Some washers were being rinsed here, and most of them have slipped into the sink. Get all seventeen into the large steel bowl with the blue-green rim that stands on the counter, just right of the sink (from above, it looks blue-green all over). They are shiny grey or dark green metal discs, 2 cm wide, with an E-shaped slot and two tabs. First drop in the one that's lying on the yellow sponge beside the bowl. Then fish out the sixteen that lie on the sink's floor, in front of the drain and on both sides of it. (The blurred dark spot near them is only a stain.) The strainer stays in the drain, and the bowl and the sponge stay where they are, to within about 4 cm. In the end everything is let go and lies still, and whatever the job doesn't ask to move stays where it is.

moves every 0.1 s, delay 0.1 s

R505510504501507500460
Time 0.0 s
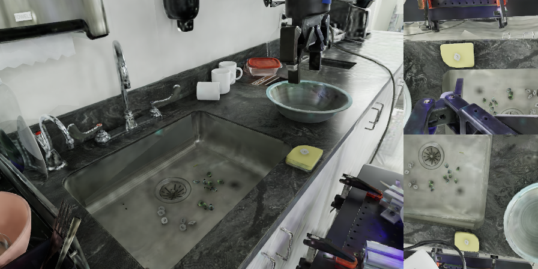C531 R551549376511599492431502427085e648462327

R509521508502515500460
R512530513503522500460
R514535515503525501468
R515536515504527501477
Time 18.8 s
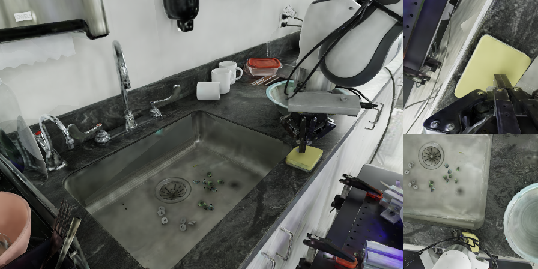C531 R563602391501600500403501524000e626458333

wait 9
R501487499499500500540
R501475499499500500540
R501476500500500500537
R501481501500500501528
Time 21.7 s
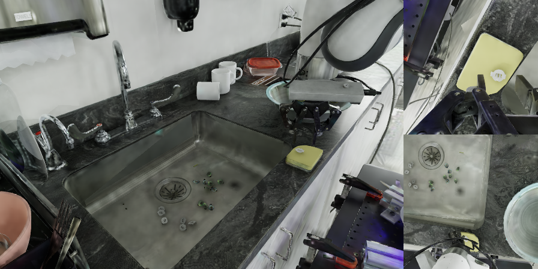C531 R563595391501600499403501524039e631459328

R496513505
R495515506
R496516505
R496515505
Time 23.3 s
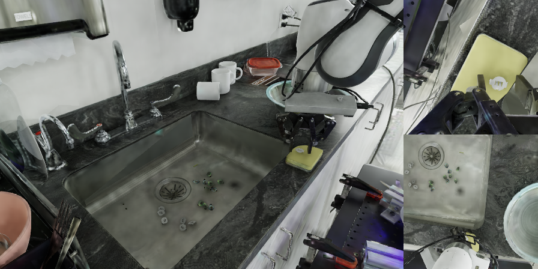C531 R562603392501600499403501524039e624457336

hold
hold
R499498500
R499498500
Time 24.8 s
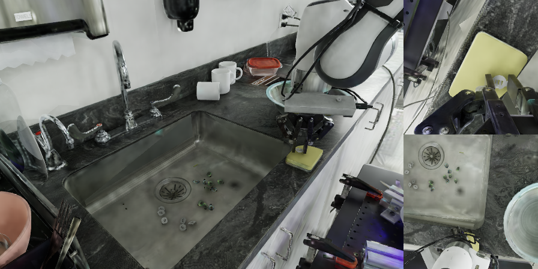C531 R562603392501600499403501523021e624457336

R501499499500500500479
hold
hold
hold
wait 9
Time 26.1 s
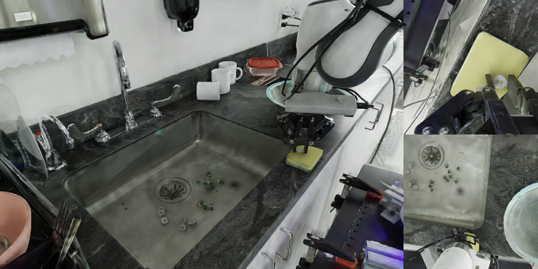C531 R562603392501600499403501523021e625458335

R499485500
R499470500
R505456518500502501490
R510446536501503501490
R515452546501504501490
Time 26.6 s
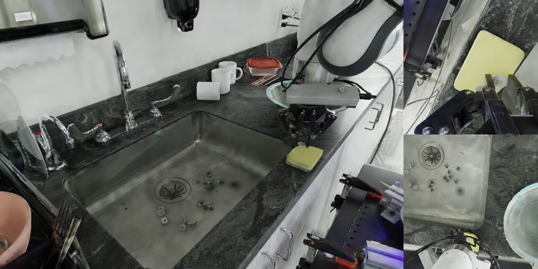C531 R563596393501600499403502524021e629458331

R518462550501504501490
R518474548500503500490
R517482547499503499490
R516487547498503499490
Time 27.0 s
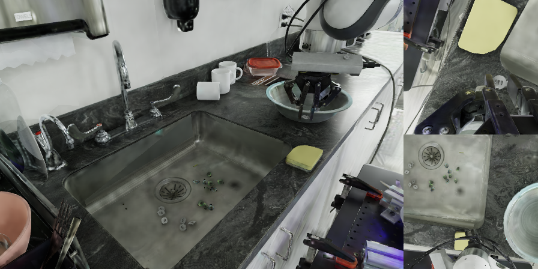C531 R567584406500600501404499529021e633460326

R515490549498503499490
R515495551498503499490
R515499552498503499490
R515504553497503499490
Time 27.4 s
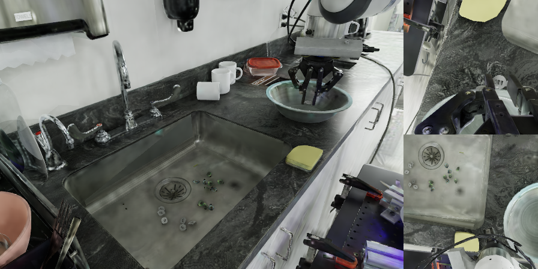C531 R573579420499600502406498534021e630459330

R515507554497502498490
R515512554498502498490
R515517554498503499490
R514523553498503499490
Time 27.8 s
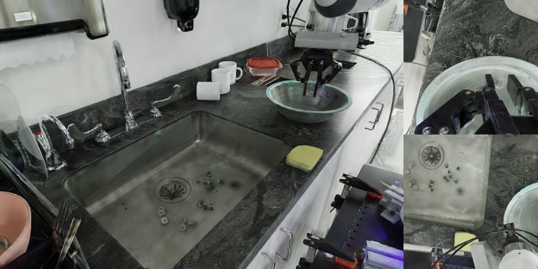C531 R578580432500600501408499538021e626457339

R513528554499503499490
R512534552499502499490
R511538550500502499490
R510541545500502500490
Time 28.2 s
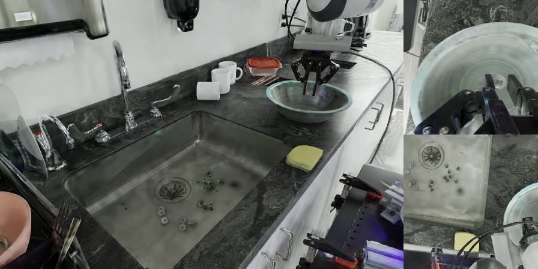C531 R582585443500600500409500542021e622457351

R508540540500502500490
R507536534
R504527526
R502524522500501500490
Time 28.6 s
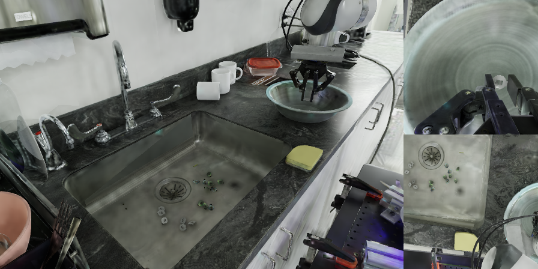C531 R585594450500600499411501545021e618459361

R501521520
R501520518
R502520517
R502520516
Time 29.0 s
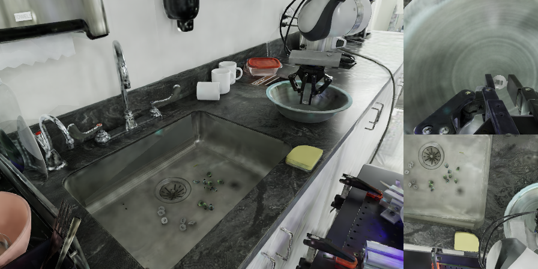C531 R585597452501600499411501545021e616460365

R502519516501501501490
R502519516
R502518515
R501516514
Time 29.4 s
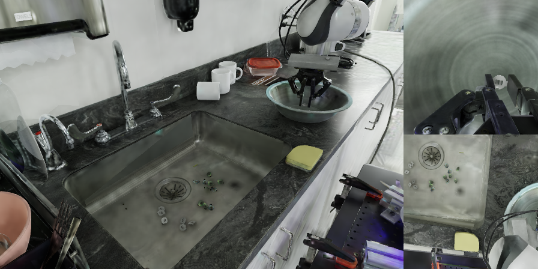C531 R585600454501600500411501546021e615461368

R501513512
R500511511
R500510511
R500509511
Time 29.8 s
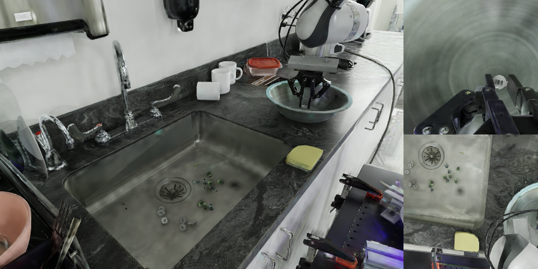C531 R585601455501600500411501546021e614462370

R500509510
R500509509
R500507506
R499504503
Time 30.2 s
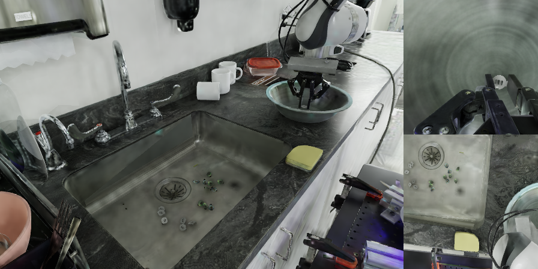C531 R586603457501600500411500546021e614462371

R498501501
R498498499
R498497498
R498497498
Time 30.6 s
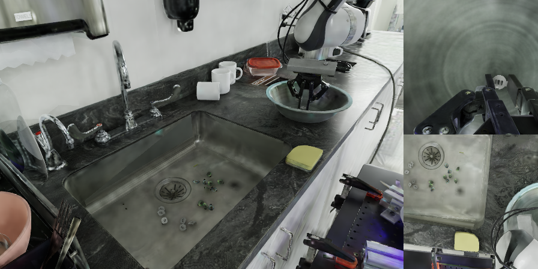C531 R586604458500600500411500546021e613463373

R499498497
R500498497
R501498498
R501498498
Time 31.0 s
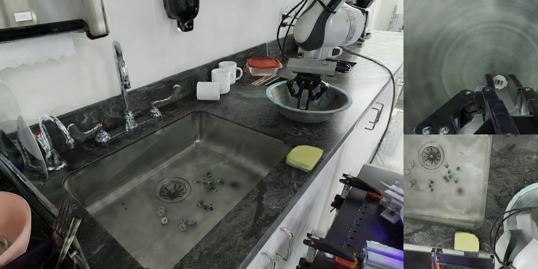C531 R585604458500600500411500546021e613463373

R501498498
R501498498
R501498498
R501499497
R501499497
R501500497
R500500498
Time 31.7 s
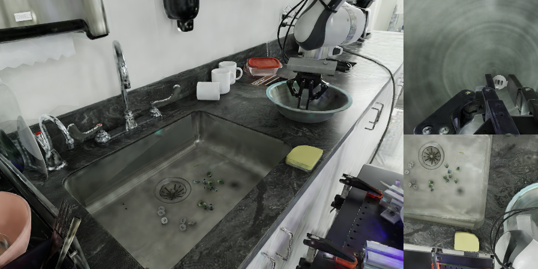C531 R585603458500600500411500546021e614463373

hold
hold
hold
R500495500500501500519
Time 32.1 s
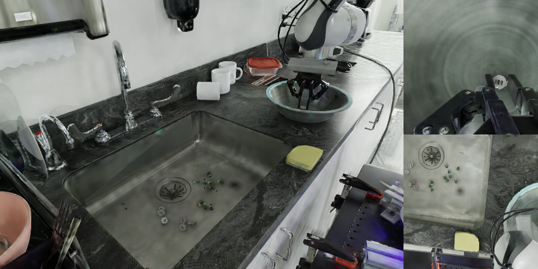C531 R586603457500600500411500546021e614463372

R500490500500501500519
R488469495499502500519
R477450489499503500511
R460440482499504500500
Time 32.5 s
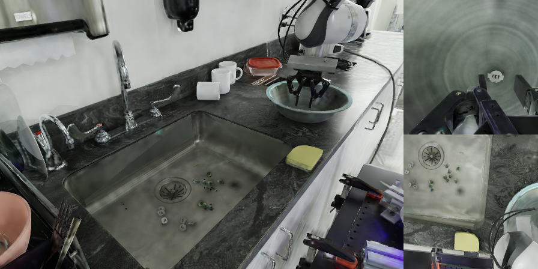C531 R584599456499600500411500546040e615461368

R448437477500504499500
R446451476500504499500
R450466477500505499500
R455483480500505499500
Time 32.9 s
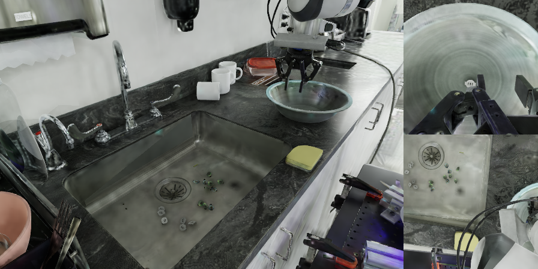C531 R570583450499600500412499548040e617459359

R458493483499505498500
R457501484499505498500
R455505484499505498500
R454510485499505499500
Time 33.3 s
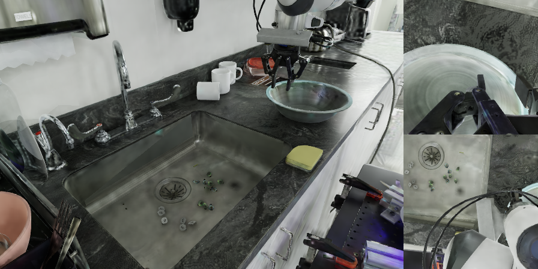C531 R558580443499600501414498551040e616458355

R453515487499505499500
R453520489499505499500
R452524491499506499500
R451528492500505499500
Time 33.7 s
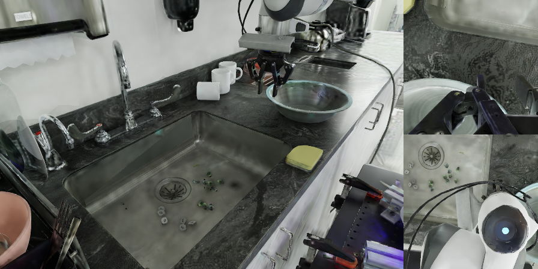C531 R546582436499600500416500554040e613459356

R452531493500505499500
R453533494501505499500
R454535495501505499500
R455537496501504499500
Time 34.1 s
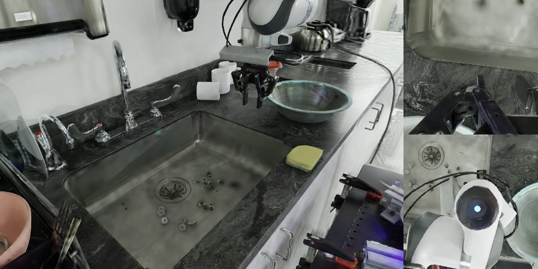C531 R534589430499600499418500558040e607461361

R456538496501504499500
R457540496502504499500
R458541496502504499500
R458543496502504499500
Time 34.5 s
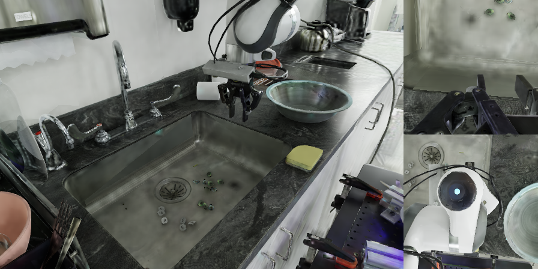C531 R524597426499600498421500561040e600464367

R459545496502504499500
R460547496502504499500
R461548497502504499500
R464550498502504499500
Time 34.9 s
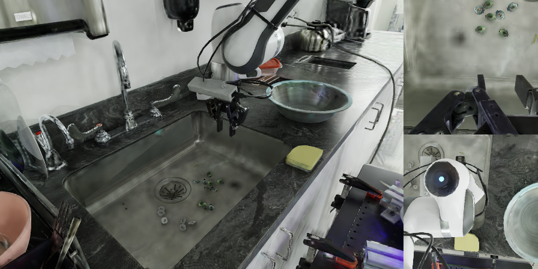C531 R513609421499600498423501564040e591470373

R465551499502504499500
R474540503502503499500
R477540504502503499500
R480537506503503499500
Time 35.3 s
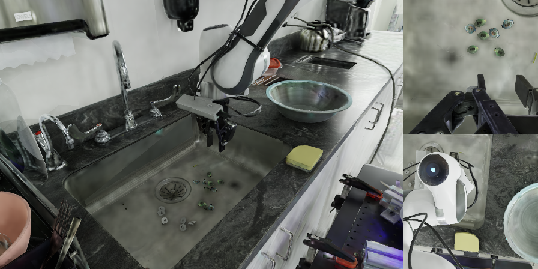C531 R506619418499600497425501566040e583476378

R482536506503503499500
R485530506503502499500
R487529506503501499500
R489526507503501499500
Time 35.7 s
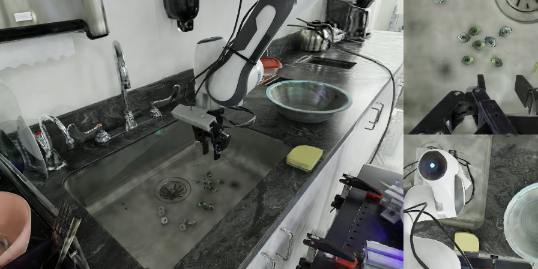C531 R504625417499600497426501568040e579480380

R491525507503501499500
R492524507503501499500
R492523506504501499500
R492522506504501499500
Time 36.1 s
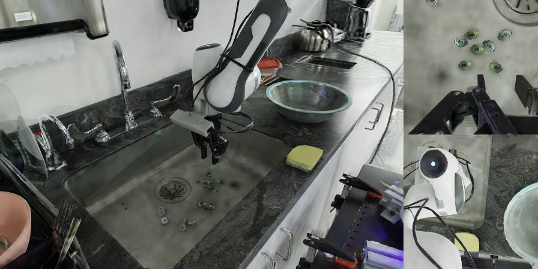C531 R502629417499600497427502568040e577483381

R493522506503501499500
R493522505503501499500
R494519506503500499500
R494516507503500499500
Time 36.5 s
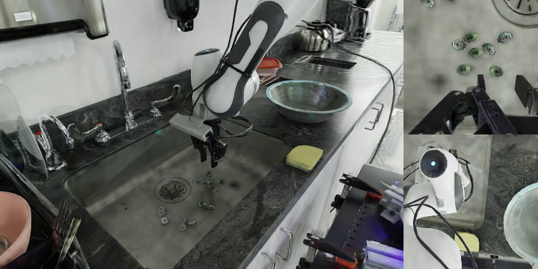C531 R502632417499600497428502569040e575485381

R494514507503500499500
R495512507504500499500
R495512506504500499500
R496512506503500499500
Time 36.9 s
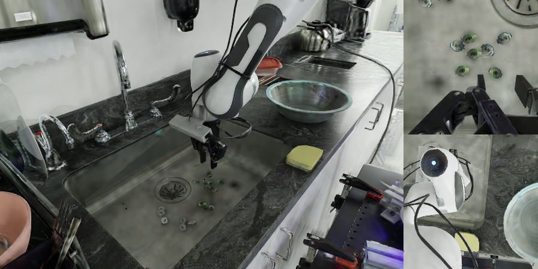C531 R501633418499600497428501569040e575486382

R496511504
R497508503
R498504503
R499501502
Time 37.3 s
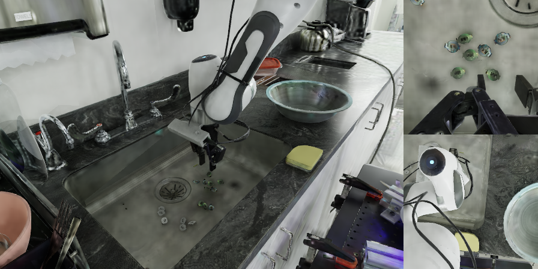C531 R500636418500600499428501569040e573488382

R500498501
R501497500
R501498499
R502498499
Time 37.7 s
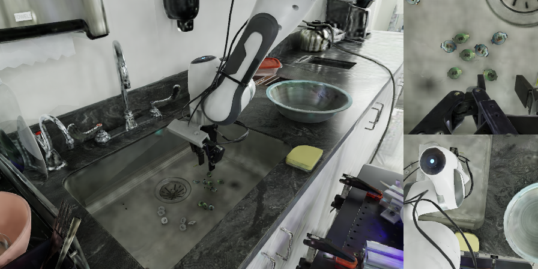C531 R500636419500600500428500569040e572488382

R502498499
R502498499
R502498498
R502498499
R502498499
R502498499
R502498499
R502498499
R502498498
R502498498
R502499499
R501499499
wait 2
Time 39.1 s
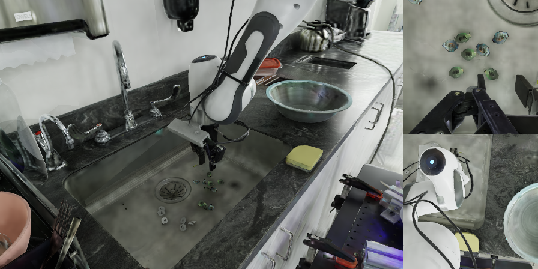C531 R500636419500600500428500569040e573488382

hold
R500503500500502500500
R500506500500503500500
R500509500500505500500
R499512501500506500500
R498514502500506500500
R497514502500505501500
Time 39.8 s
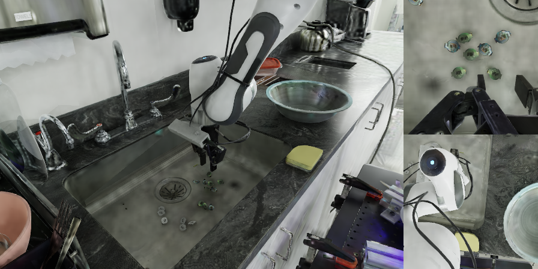C531 R501636418501600500430501572040e573488382

R496516502500503501500
R494517502
R494517502
R493518502
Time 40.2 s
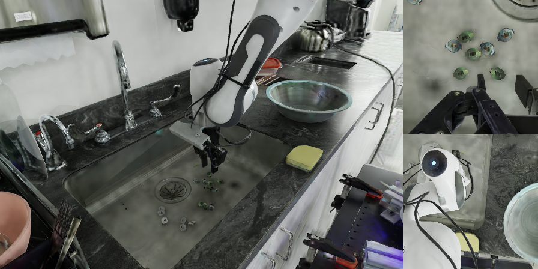C531 R502638418501600499431502573040e572489382

R492518503
R492518503
R491517504
R491517504
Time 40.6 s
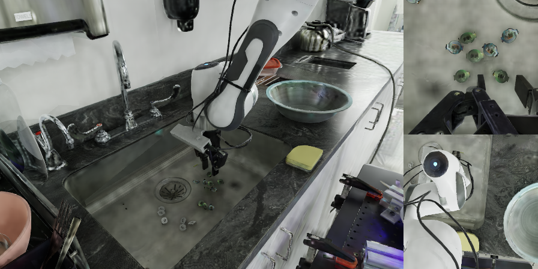C531 R503641418501600499432502573040e571490383

R490517504
R490517504
R490517504
R490517504
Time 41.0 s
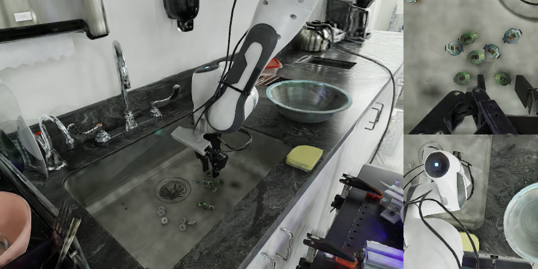C531 R503643418501600499432502573040e571492384

R490517504
R490517505
R490517505
R490517505
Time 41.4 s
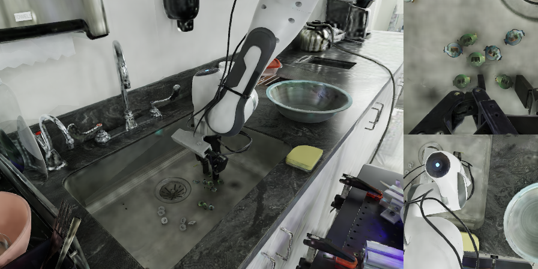C531 R503645418501600499432502573040e570493384

R490517504
R490518504
R490520504
R500500500500500500500
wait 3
R497499501500500500460
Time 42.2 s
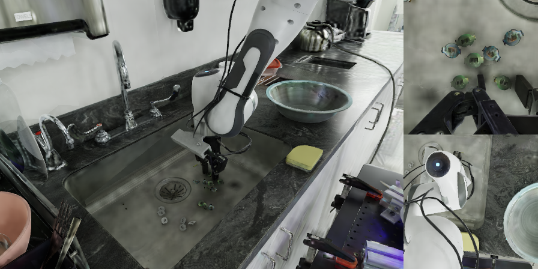C531 R503645418501600499432502573040e570493384

R495497501500500500460
R495498501500500500464
R496499501500499500473
R497500501500499500479
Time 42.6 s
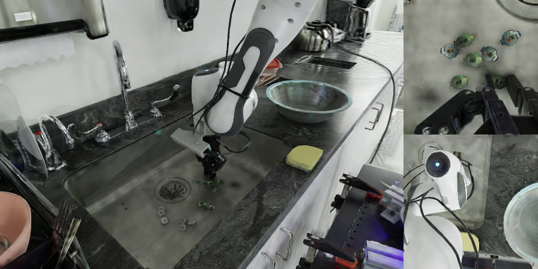C531 R502644418500600499432501573021e570493384

R497500501500499499479
R497500501500499499479
R497500501
R497500501
R498501501
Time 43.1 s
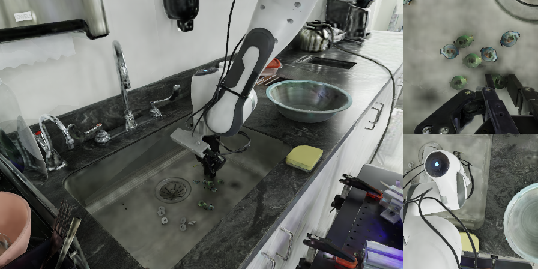C531 R502644418501600499432501573021e569493383

R499501501
R499502501
R500502501
R500502500
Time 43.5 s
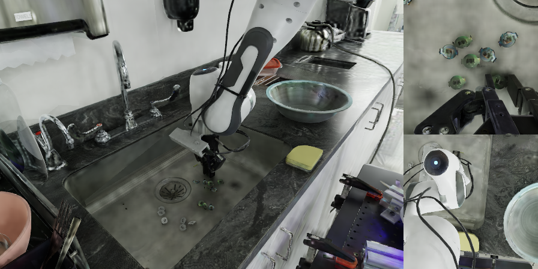C531 R502644418501600499431502573021e569493383

R500502500
R499502500
R499502500
R499502500
R499502500
R499502500
R499502500
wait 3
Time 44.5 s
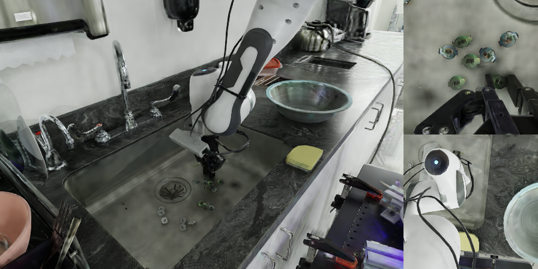C531 R502644419502600499431502573021e569493383

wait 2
R500485500
R500470500
R507447502
R515426503
R529415505
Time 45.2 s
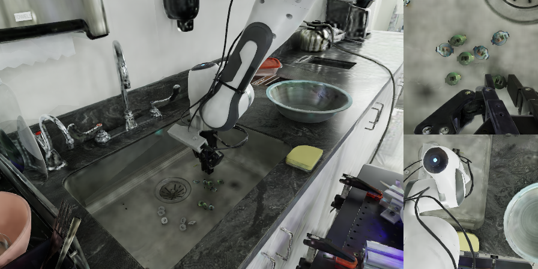C531 R500639420501600499432501573021e571490382

R531433502
R541436503499499500490
R550440504
R557437507
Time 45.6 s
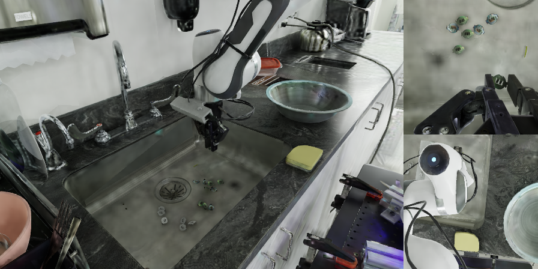C531 R505619424501600499431501573021e581478377

R563434511500498500490
R550450506
R553451505
R557454506
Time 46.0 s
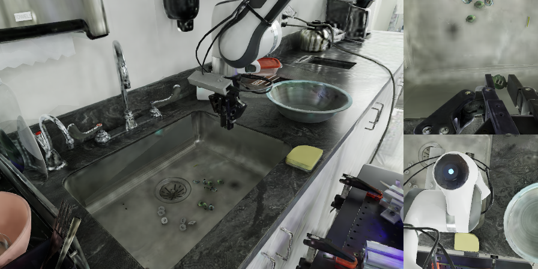C531 R518603429500600499430501572021e593468371

R566451511
R565455513
R560460512501499500490
R554469508
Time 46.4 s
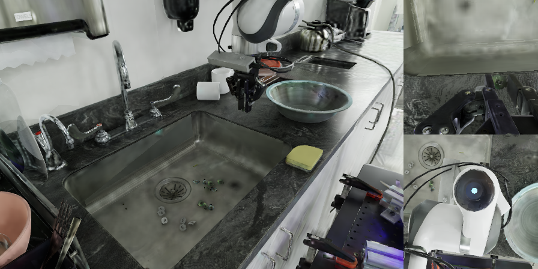C531 R532591435501600499430501571021e603463365

R549475506
R549480506500499500490
R549483507
R550486509500499500490
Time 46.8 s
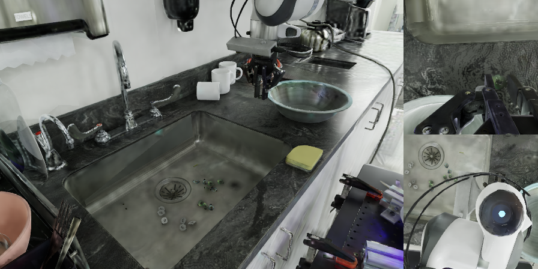C531 R545584439501600499429501570021e611460360

R551488509
R551492509500499500490
R551496509
R550502509501499500490
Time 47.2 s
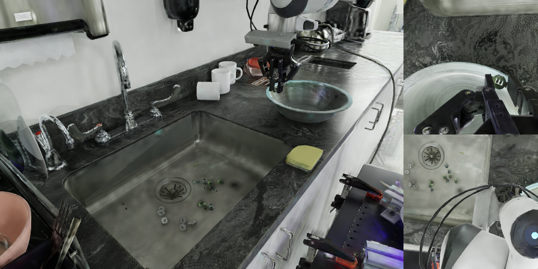C531 R559581444500600499428501569021e615459358

R549507509
R547513509501498500490
R544518511
R541524511503498500490
